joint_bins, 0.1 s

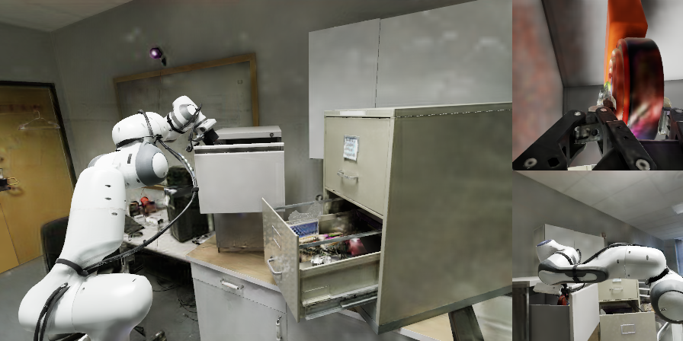R joints 35 28 -15 -56 -26 94 84, 707 175 562, 35 -45 -82, 86 50 10, 41. Camera -173 -562 784, 81 54 -23, 55 -84 -5

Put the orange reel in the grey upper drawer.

128 128 128 124 127 129 129 2
